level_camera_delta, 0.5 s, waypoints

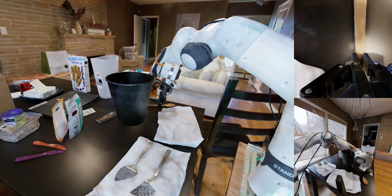R 112 465 974, -25 97 -2, -6 0 100, 14. Camera 483, 1 39 92, 100 -3 0

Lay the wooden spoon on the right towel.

R520429486500499500486
